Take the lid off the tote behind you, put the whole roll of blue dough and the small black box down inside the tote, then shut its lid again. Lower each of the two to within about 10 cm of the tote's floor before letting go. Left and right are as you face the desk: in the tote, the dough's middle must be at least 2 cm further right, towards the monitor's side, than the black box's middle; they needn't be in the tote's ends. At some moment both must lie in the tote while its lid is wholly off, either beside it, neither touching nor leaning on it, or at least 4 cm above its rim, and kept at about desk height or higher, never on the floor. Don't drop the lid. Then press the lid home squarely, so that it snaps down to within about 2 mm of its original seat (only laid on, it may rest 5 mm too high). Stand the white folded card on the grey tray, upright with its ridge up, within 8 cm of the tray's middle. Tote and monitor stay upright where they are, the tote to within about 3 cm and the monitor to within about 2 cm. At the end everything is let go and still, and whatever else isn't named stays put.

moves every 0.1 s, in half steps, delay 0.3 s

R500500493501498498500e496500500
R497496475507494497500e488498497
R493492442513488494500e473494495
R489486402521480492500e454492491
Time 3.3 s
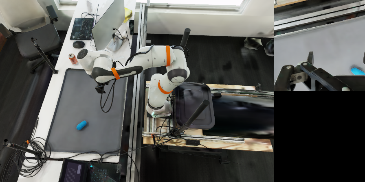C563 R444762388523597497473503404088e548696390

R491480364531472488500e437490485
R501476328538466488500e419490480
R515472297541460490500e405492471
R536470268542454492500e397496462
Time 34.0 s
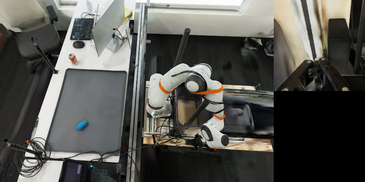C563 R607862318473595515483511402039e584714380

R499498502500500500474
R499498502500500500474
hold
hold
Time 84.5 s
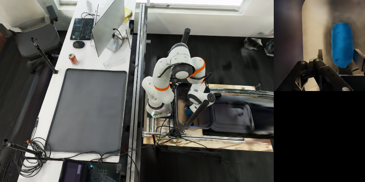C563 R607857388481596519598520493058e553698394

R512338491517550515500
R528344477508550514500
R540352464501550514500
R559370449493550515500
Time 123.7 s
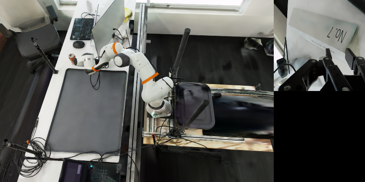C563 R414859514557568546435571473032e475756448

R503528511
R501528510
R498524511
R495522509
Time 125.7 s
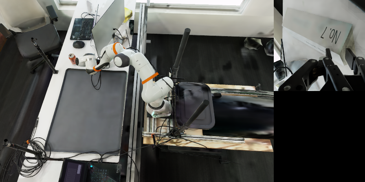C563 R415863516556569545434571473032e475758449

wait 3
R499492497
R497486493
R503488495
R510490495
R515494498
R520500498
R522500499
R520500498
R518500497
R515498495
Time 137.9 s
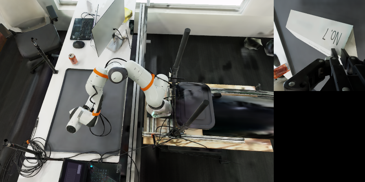C563 R388852388506569572479571433013e460739405

R488518488504500505490
R491516495504502505490
R492516498504502505490
R493516496504502505490
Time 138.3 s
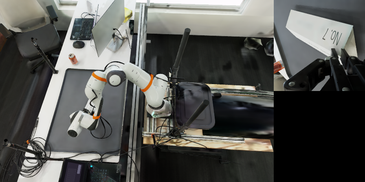C563 R387857383503569573481572433013e457743402

R493516496503502507490
R494516494503502507490
R494512494503502507490
R495508497503500507490
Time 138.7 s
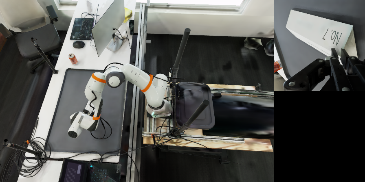C563 R387860383503568573482572433013e456745401

R496506495
R496506495
R496504495
R496504495
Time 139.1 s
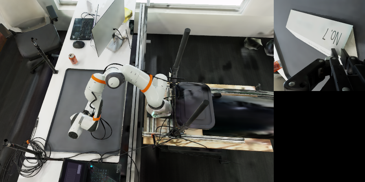C563 R386861383503568574482573434013e456747400

R498504496
R499504497
hold
hold
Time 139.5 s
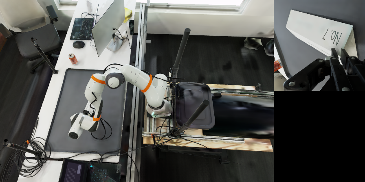C563 R386862382502567574481573434013e456747400

hold
hold
R501500498498502499520
R501500498498502499520
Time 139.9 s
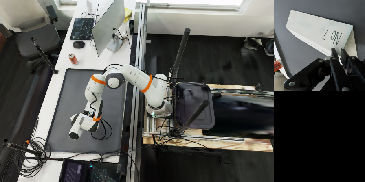C563 R386862382501567574480573435013e455747400

R501500498498502499519
R502498501498500499511
R501496503
R501494503
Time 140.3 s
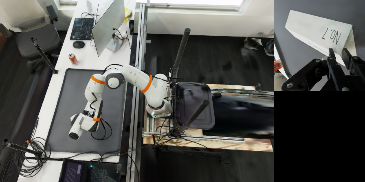C563 R386863382501567574479573434025e455748400

R502494504
R502494504
R502496504
R503496502
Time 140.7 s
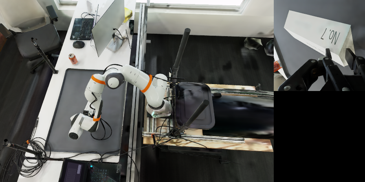C563 R386863382502568574479572434032e455748400

R503496502
R503496502
R498484487
R495472474
R492450455
R488430446
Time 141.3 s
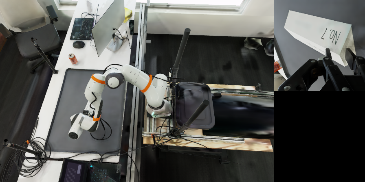C563 R385863382502568573479572434032e455748400

R489410449
R493398456
R500392469
R503390479
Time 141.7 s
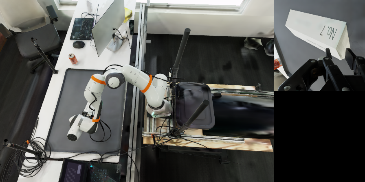C563 R385857376501569573480571433032e456746399

R505396487
R506402490
R507432497
R505460503
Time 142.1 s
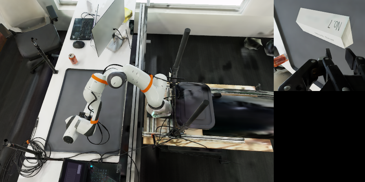C563 R385842370501568573480571433032e458740396

R503484507
R505496508
R505498508
R503498507
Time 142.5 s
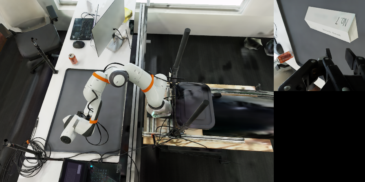C563 R385833368500568573479572433032e461735395

R502498504
R501498503
hold
hold
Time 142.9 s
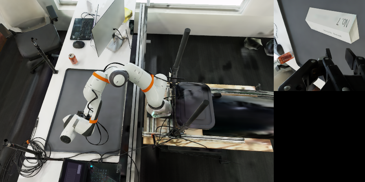C563 R385832369502568573480572434032e461735395

hold
hold
hold
hold
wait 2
